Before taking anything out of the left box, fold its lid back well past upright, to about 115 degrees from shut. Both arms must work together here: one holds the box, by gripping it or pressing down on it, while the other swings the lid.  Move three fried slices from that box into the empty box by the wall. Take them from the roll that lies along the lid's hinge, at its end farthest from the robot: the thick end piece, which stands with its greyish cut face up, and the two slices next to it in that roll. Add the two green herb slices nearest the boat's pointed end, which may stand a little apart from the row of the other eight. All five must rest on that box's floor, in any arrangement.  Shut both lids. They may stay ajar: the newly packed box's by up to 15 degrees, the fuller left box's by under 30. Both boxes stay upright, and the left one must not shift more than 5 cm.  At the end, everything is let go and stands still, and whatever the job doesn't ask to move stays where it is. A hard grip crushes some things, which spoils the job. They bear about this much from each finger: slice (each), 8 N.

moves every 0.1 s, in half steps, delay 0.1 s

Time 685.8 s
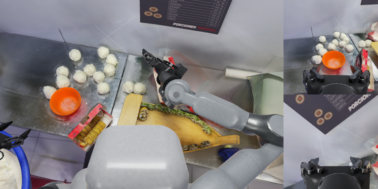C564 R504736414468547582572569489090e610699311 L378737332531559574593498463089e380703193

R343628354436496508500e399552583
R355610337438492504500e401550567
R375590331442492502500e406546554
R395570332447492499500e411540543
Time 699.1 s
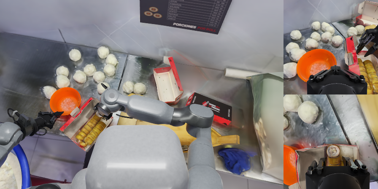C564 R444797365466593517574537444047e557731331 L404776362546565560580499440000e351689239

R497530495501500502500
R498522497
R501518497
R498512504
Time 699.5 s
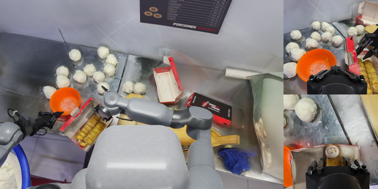C564 R443801364465592517574539445047e557733330 L404776362546565560580499440000e351688239

R493508507
R493510504
R497512502
R500516500
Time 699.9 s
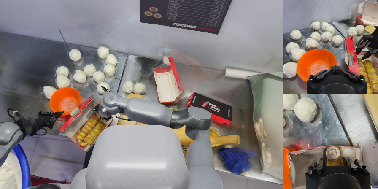C564 R442803365465592518574539444047e556733330 L404776362546565560580499440000e351688239

R500516500e495514492
R505514504e498514489
R507512507
R509508511
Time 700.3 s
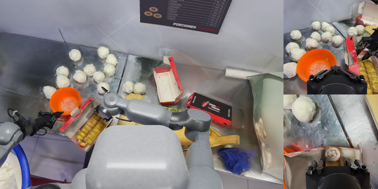C564 R442806366465592518574539445047e556735329 L404776362546565560580499440000e351688239

R512506511
R508504509500500500495
R505502504500500500495
R501500502500502500495
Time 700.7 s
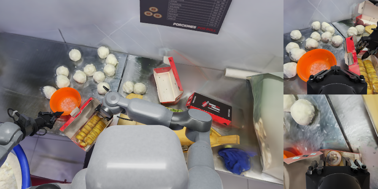C564 R444807367465592518574539445045e556735328 L404776362546565560580499440000e351688239

R501500502500502500495
R500500500500500500495
R500500500500500500495
R500500500500500500495
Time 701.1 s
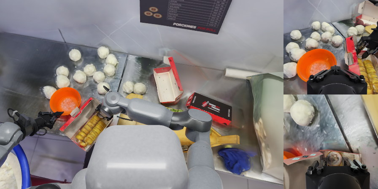C564 R444807368465592518574539445039e556735328 L404776362546565560580499440000e351688239

R500500500500500500495
hold
hold
R500500500500500500508
R502488499
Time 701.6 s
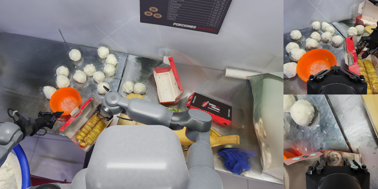C564 R444807368465592518574539445037e556735328 L404776362546565560580499440000e351688239

R503476498
R503468498
R503466501
R503474501
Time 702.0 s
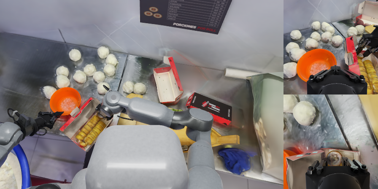C564 R444803367465592518574539445037e557734329 L404776362546565560580499440000e351688239

R503474501
R505470497
R506466498
R504466499
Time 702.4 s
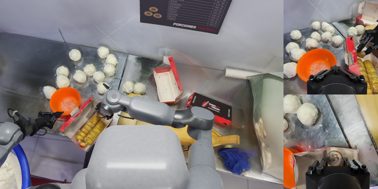C564 R445798366465592518574539445037e558733330 L404776362546565560580499440000e351688239

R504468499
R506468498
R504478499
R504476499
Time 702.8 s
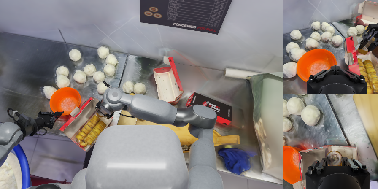C564 R446793365465592518574539445037e559730331 L404776362546565560580499440000e351688239

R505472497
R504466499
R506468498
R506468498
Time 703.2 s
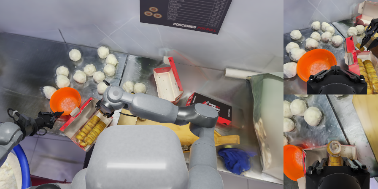C564 R447788365465592518574539445036e560728332 L404776362546565560580499440000e351688239

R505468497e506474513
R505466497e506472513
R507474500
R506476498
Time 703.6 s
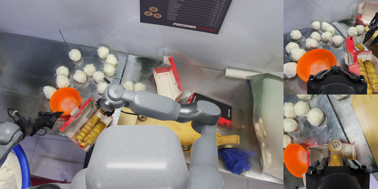C564 R448782364465592518574539445036e562725334 L404776362546565560580499440000e351688239

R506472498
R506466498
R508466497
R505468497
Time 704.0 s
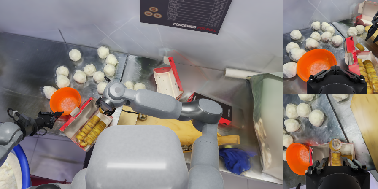C564 R449777363465592518574539445036e562722335 L404776362546565560580499440000e351688239

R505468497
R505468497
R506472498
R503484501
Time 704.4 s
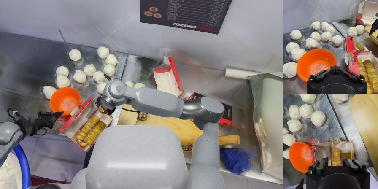C564 R450771362465592518574539445036e563720336 L404776362546565560580499440000e351688239

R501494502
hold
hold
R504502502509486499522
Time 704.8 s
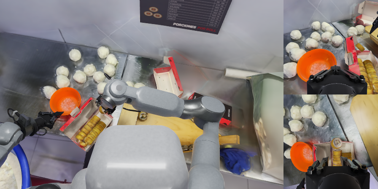C564 R451770362465592518574539445036e564719336 L404776362546565560580499440000e351688239

R509506506516472499522
R513510508519468500515
R515512509521468499500
R514514507521468499500
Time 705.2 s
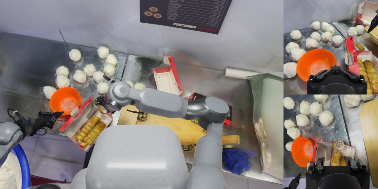C564 R452770364461590521583544465057e568719335 L404776362546565560580499440000e351688239

R514512507519468500500
R515512509519468500500
R515512509519468500500
R516512506519468500500
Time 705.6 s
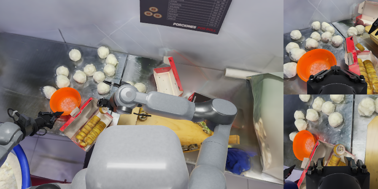C564 R454772365455586523588547494057e575718333 L404776362546565560580499440000e351688239

R515512509521470499500
R515512509521470499500
R513512506519468500500
R513510506519468500500
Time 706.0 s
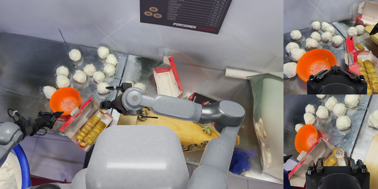C564 R456774367449583525586546522057e582716330 L404776362546565560580499440000e351688239

R513510506519468500500
R512508504519468500500
R512510504519468497500e525464498
R509510503521468499500e523454502
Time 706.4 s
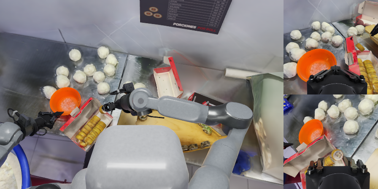C564 R457776367443579523577541549057e587714327 L404776362546565560580499440000e351688239

R512508507521468499500
R515514509518472498500
R511516510515476497500e510458505
R510516505511480498500e507448510
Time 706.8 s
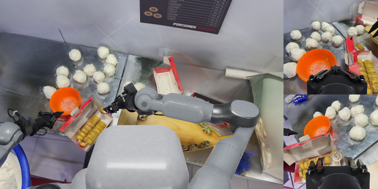C564 R458777368438576520563533570057e591708327 L404776362546565560580499440000e351688239

R510510508512482497500
R508512509512482500500
R505512504509482499500e499458510
R508514505508486497500e494450513
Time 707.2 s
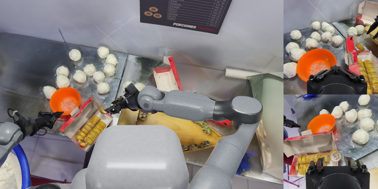C564 R458779369435574517552527581057e592701328 L404776362546565560580499440000e351688239

R506508506512486497500
R503512501511484498500
R502512499509484499500e492470510
R501512502509484499500e489464512
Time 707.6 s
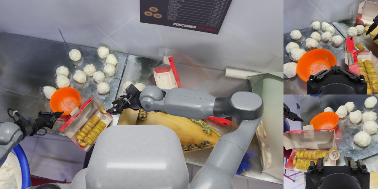C564 R459781369434573516543520588057e591695330 L404776362546565560580499440000e351688239

R504508502506488498500
R501510502507488500500
R498510501512484500500
R500514500511482498500e486476512
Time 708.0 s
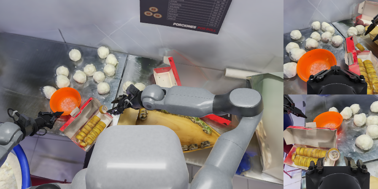C564 R459782370432572513534515593057e590691331 L404776362546565560580499440000e351688239

R499510498509484499500e485474510
R503506501505492497500
hold
hold
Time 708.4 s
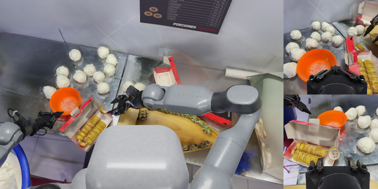C564 R459784370432572511526510596057e588688333 L404776362546565560580499440000e351688239

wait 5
R492510503
R483518504
R479522501
R478524503
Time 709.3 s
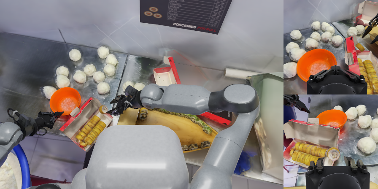C564 R457786371432572511526510596057e586689334 L404776362546565560580499440000e351688239

R482520502
R481520500
R481520503
R481520503
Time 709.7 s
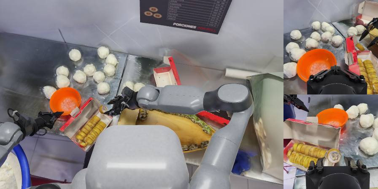C564 R453790371432572511526510596057e582691336 L404776362546565560580499440000e351688239

R482518502
R485516503
R485516503
R491510501501500502495
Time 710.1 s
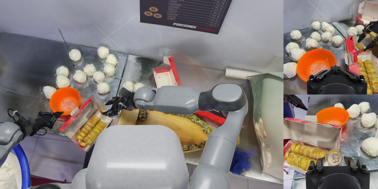C564 R450793372432572511526510596057e579693337 L404776362546565560580499440000e351688239

R497504499499500503495
R500502500500500500495
R501502502500500500495
R501500502500500500495
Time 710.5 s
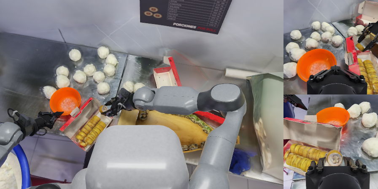C564 R449794372431572511526510596052e578694338 L404776362546565560580499440000e351688239

R500500500500500500495
R500500500500500500495
R500500500500500500495
R500500500500500500495
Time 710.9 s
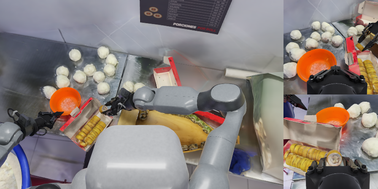C564 R449794372431572511526510596045e578694338 L404776362546565560580499440000e351688239

R500500500500500500495
R500500500500500500495
R500500500500500500495
R500500500500500500495
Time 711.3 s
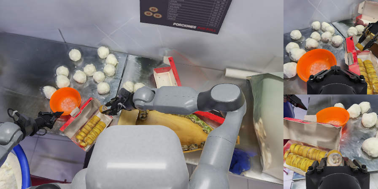C564 R449794372431572511526510596040e578694338 L404776362546565560580499440000e351688239

R500500500500500500495
hold
hold
hold
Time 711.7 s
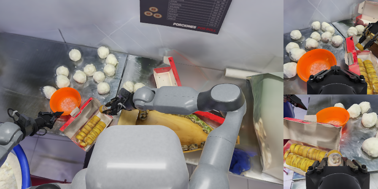C564 R449794372431572511526510596036e578694337 L404776362546565560580499440000e351688239

hold
R508492495
R515486490
R514488496
R513484498
R516478495
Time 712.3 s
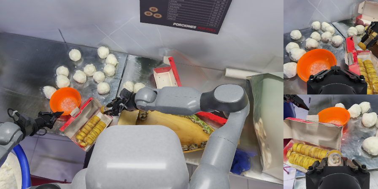C564 R451792370431572510526511596036e581693337 L404776362546565560580499440000e351688239

R512484497
R507480503
R505474504
R504466507
